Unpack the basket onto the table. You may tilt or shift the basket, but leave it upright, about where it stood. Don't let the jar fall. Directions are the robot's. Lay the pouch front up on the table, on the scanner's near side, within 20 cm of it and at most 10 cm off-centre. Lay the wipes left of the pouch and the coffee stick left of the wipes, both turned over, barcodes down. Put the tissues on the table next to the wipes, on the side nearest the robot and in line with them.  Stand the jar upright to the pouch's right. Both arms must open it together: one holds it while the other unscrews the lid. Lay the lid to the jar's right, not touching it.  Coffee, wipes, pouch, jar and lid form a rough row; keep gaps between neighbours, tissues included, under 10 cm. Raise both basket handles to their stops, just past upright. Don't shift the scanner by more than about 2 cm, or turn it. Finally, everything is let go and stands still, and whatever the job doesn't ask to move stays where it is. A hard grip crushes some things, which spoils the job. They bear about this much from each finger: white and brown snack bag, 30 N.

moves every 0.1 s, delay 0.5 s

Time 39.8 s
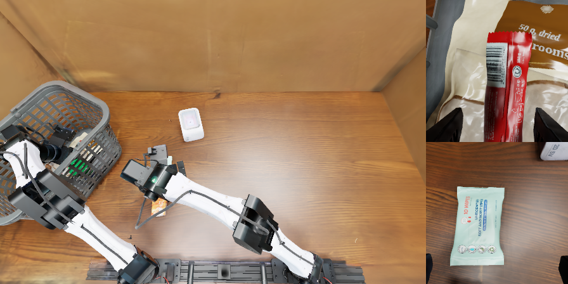C562 R458684319492583555599499516100 L361696343505591542594510468053

L499502500
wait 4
L499502500500500501495
L499502500500500501495
L500501500500500501494
L499500501501500501494
L498499501501500501494
L498498501501499501494
L498497501501499501494
L498497501501499501494
L497497501501499501494
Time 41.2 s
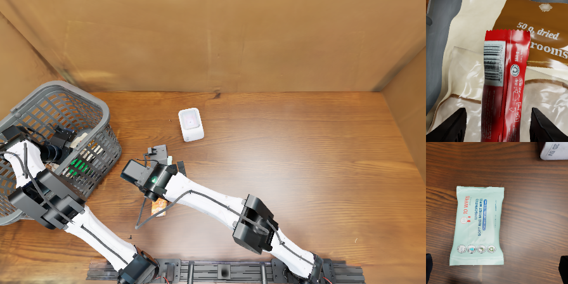C562 R458684319492583555599499516100 L361697342506591541594508468046

L497497501501499501494
L497497502501500501494
L498496502501500501494
L498496502502500501494
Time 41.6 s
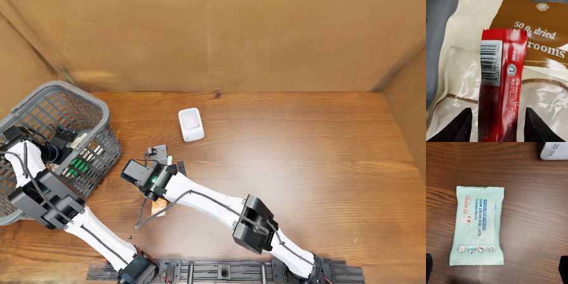C562 R458684319492583555599499516100 L362698342506591541594508468038

L497496503502500501494
L498496502502500501494
L499496502502500501494
L499496502502500501495
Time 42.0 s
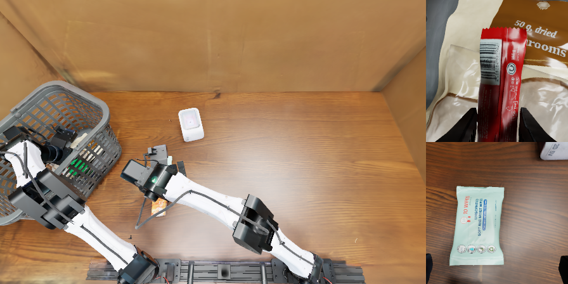C562 R458684319492583555599499516100 L361698342506591540594508468030

L499496502502500500495
L499496502502500500507
L499496502
L499496502
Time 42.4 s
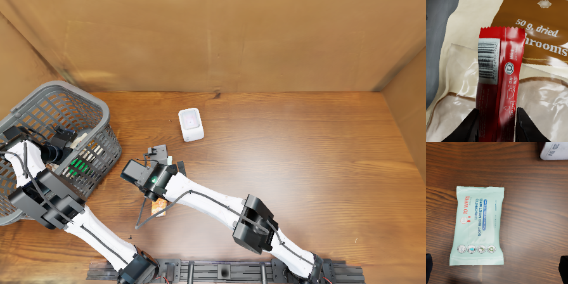C562 R458685319492583555599499516100 L361698342506591540594508468026

L499496502
L499496502
L499496502
L499496502
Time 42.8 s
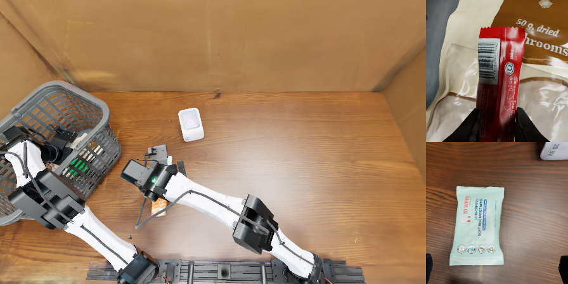C562 R458685319492583555599499516100 L361698342505591540594508468025

L499496502
L499496502
L499496502
L499496502
L499496502
L499496502
L499487502
L499478502
L502452504505499501500
L504427508509499502500
L510404516516497503500
L515385524524496505500
L527375524527495503500
L536364525530495502500
L547364527531495499500
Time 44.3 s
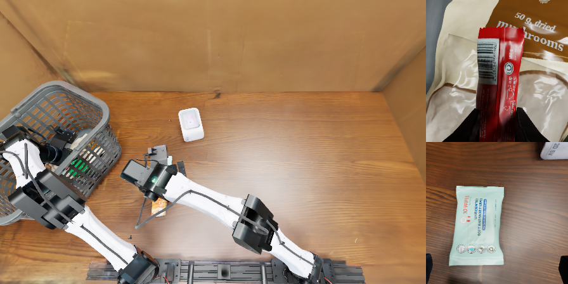C562 R458685319492583555599499516100 L363696339507594534595504468025

L555370525530495496500
R506493502499501507495 L564379521528495491500
R513485504498502514495 L571385518526494487500
R529471506495502525494 L581395515523494481500
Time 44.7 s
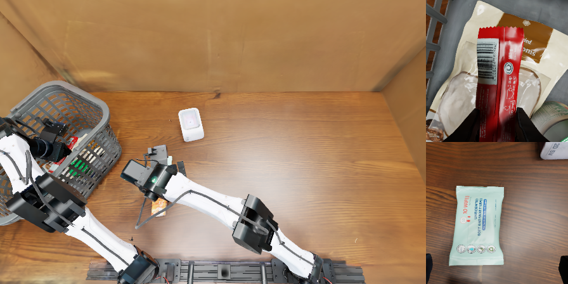C562 R458685319492583555599499516100 L365678339504592540597506475025

R536447507494503536494 L589403513522493477500
R539434506492503542494 L597418509518493471500
R538436502491502543494 L603430504515492465500
R535450497489500542494 L606448500511493460500
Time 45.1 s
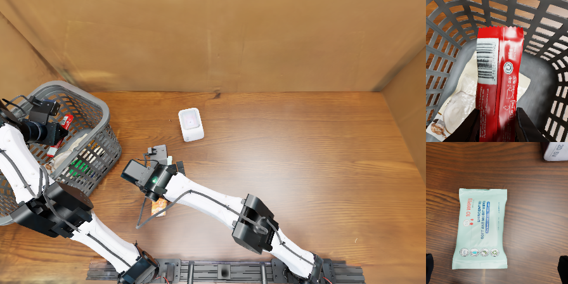C562 R457687320490583555599502516097 L378652343504585553599505484025

R534459493487498541494 L605460499508493456500
R533461492487497541494 L606470496504495453500
R532457491487497543494 L602472495503495452500
R531454490488496544494 L600474492502496451500
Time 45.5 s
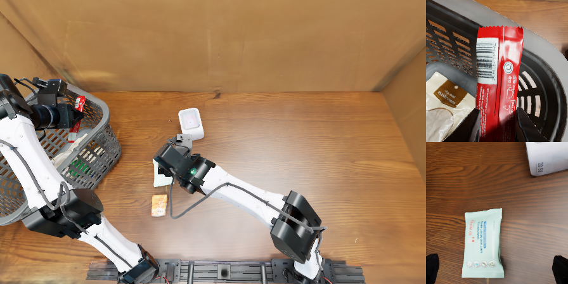C562 R467677326468577556594532510089 L397638347513579560599489493025

R531455490487496544494 L599474489500496450500
R529460488487495540494 L598475486498498449500
R527465487487495537494 L596477484496499449500
R521472486488494530494 L589478481494500451500
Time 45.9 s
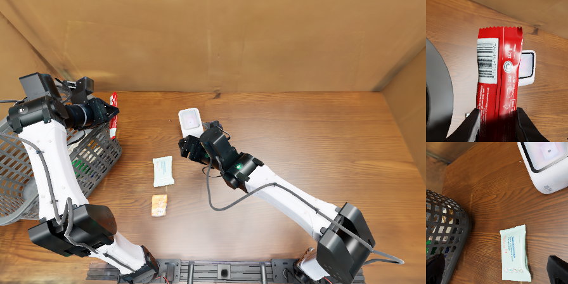C562 R483660333437554556567574502080 L428637350536569562587451504025

R516478486489494524494 L581479480491501453500
R509487485491494515494 L564477480491501460500
R503493484494495509495 L551475482492502467500
R501494484497495505500 L531470484496502478500
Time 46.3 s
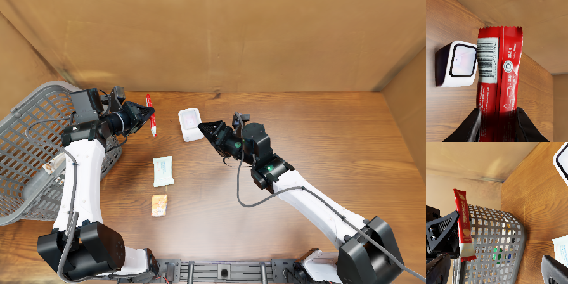C562 R494645337421523557526596498071 L455642352556549566560420508025

R501494486499496503500 L518465486500503487500
R501493487500497502500 L510463487504504492500
R502493487501497502500 L510461487508505495500
R501494490501498501500 L511461487509506496500
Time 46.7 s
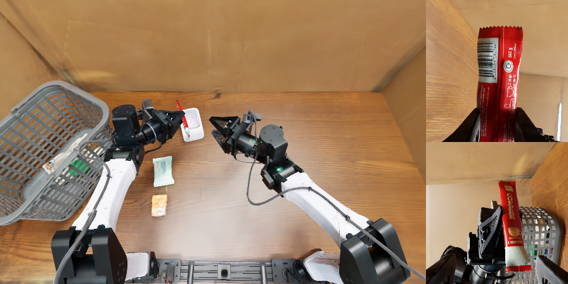C562 R499639337417508555503599490062 L478647351569529566524404516025

R500497494 L511461487510506497500
R500500497 L510465488509506497500
R500502499 L508475491507505498500
L506485495504504499500
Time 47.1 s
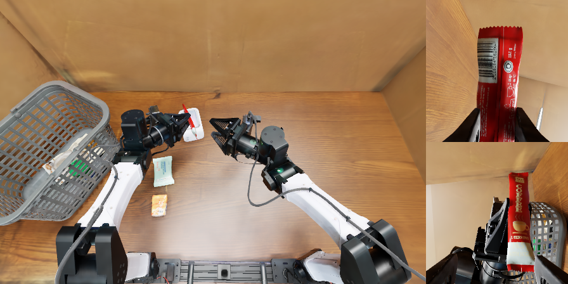C562 R499639335416507553501599488061 L481648351570527566512404526025

L503492498502502500500
L501494500
L500494501
L500495501
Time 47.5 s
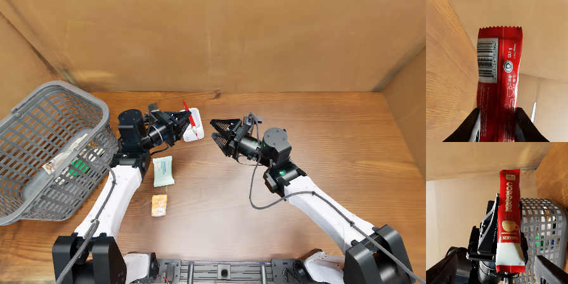C562 R499637333415506552500599489061 L483642348572521566510403520025

L500497501
hold
hold
hold
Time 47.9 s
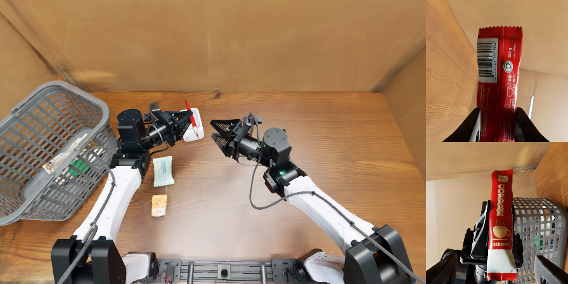C562 R499637333415506552500599488061 L484640347574519564510402518025

hold
R492500503
R485501506
R476501510
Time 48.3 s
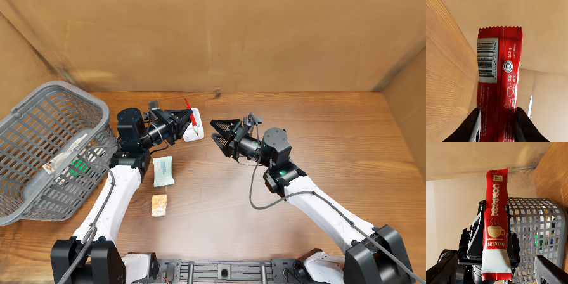C562 R499637333415506552500599488061 L484638347574518565510402517025

R467501513501500500500
R468500513
R473498512502502501500
R480496510502503501500
R483496510502503501500
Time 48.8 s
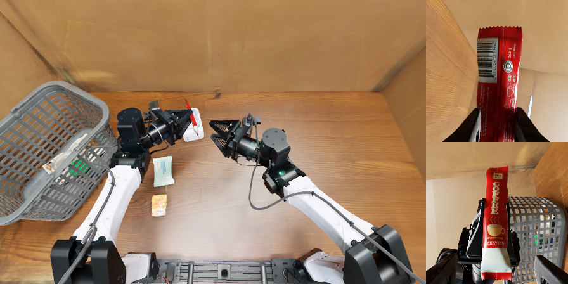C562 R498638333414507551500599488061 L484639347574519564510402517025

R488496509502502501500
R492497509
R494497508
R494496508
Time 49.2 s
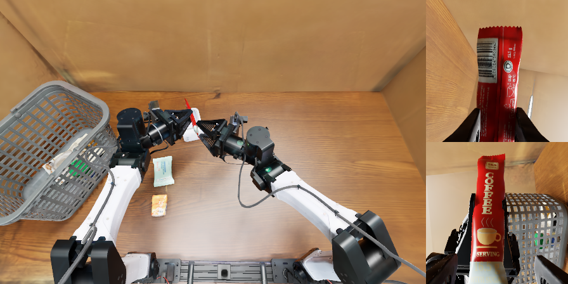C562 R489639334414508550501599487061 L484639348574519565510402517025

R494496508501501501495
R494497508501501501495
R496499505501501501494
R497500502500501501494
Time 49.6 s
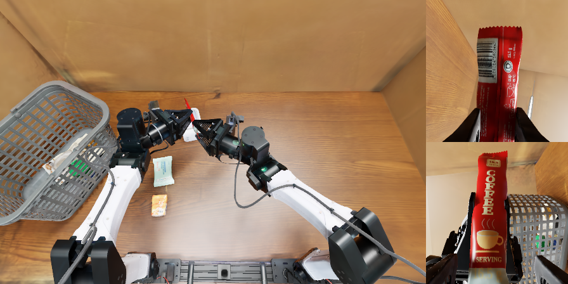C562 R487639335414507551501599488061 L484639348574519565510402517025

R499499501500500500494
R499499501500500500494
R500500501500500500494
R500502500499500500494
R500502500499500500494
